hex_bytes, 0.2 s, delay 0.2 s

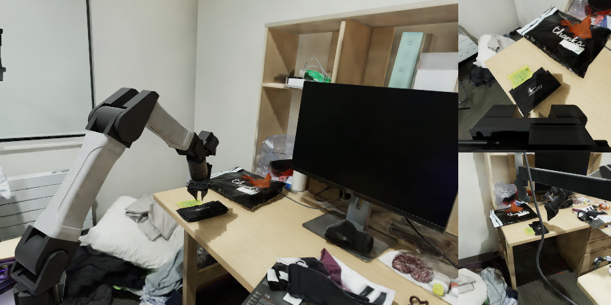R -74 412 867, 5 76 64, 100 0 -8, 17. Camera 509, 2 27 96, 100 -7 0

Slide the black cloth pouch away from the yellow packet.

8B07CB9047E782C804FFF
